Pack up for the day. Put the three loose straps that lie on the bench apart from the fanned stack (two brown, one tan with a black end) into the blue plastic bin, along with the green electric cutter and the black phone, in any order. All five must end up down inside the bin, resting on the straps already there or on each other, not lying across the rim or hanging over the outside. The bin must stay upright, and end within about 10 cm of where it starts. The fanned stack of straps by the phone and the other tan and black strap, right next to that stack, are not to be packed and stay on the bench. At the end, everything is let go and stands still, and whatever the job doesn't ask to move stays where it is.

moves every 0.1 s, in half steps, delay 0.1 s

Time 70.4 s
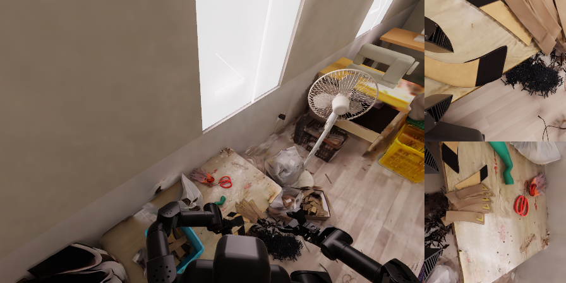C548 R596796364457567560581500559088e649704263 L530840354534594508524500403056e444735332

L512508499
L510508499
L512506499500502498500
L510506497
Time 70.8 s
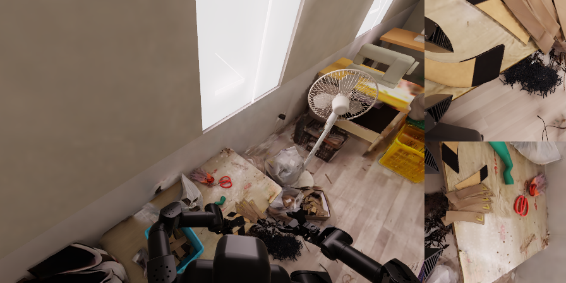C548 R596796364457567560581500559088e649704263 L531842354535593508523500403056e445736332

L508506497
L510506497500502498500
L510506499
L508508499
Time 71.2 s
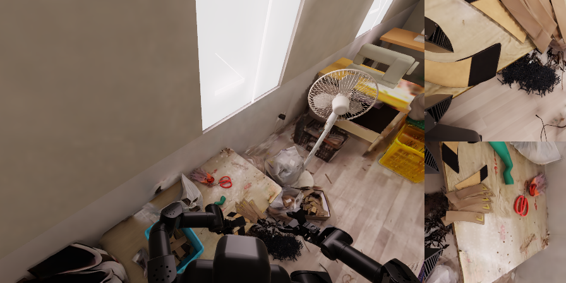C548 R596796364457567560581500559088e649704263 L533843354536593508522500402056e446736332

L510506499500502498500
L510506497
L508506497
L510506497
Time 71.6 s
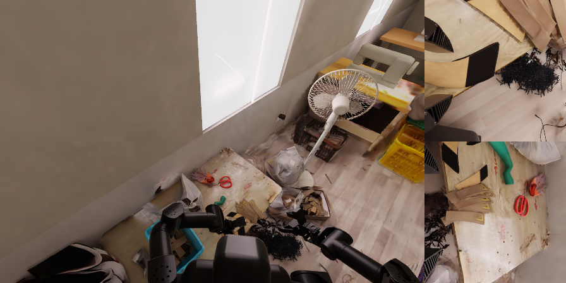C548 R596796364457567560581500559088e649704263 L534844355536593508522500402056e447737332

L508504499500502498500e503512492
L506502499e499510494
L502502496
hold
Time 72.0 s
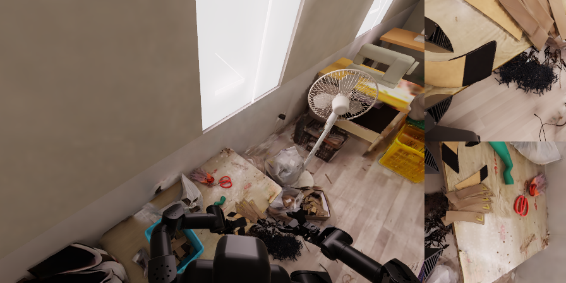C548 R596796364457567560581500559088e649704263 L535844355537593508521500402056e448738331

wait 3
L500502500
L500506500
L502508500
L504508498
L502508496
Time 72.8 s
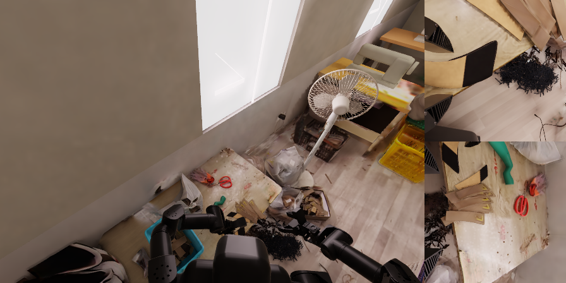C548 R596796364457567560581500559088e649704263 L535846355537593508521500402056e448739331

L502508496
L502508498
L504508498
L502510498
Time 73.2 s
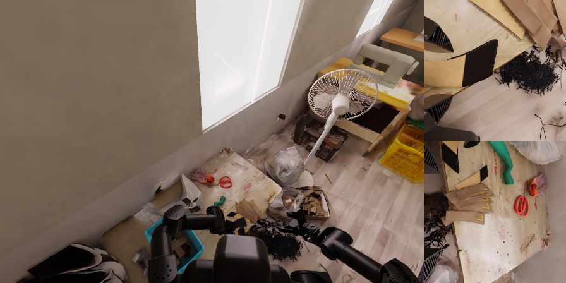C548 R596796364457567560581500559088e649704263 L535847354537593508521500402056e449740331

L502510496
L502508498
L504508498
L504508498
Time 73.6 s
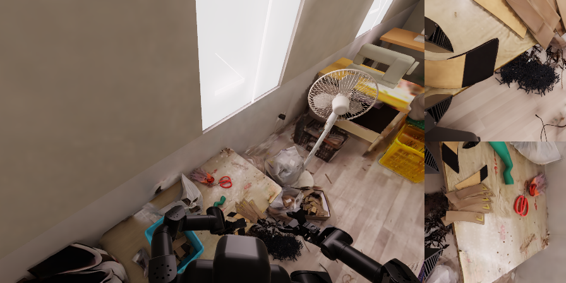C548 R596796364457567560581500559088e649704263 L535849355537593508521500402056e450741330

L502510496
L502508498
L502508498
L504508498e503514490
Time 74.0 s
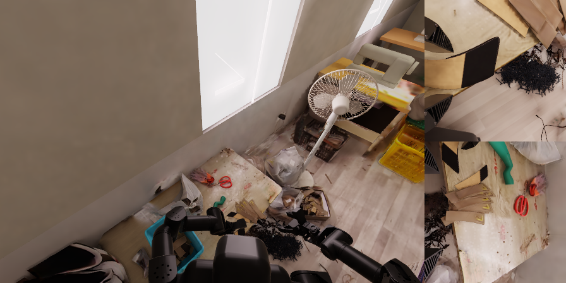C548 R596796364457567560581500559088e649704263 L535850354537593508521500402056e451741330

L502510496e501516490
L502510496
L502508500
L504504500
